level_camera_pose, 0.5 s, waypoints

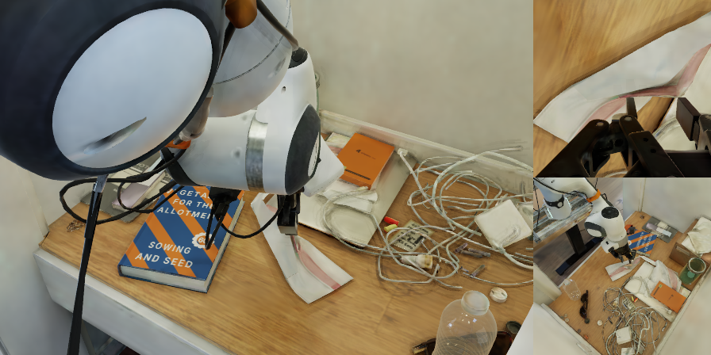R 43 578 619, 9 97 23, 11 -23 97, 42. Camera 662, 0 62 78, 100 0 0
R511645405509597523511477597042

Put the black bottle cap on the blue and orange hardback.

R539642389510599513571484569049
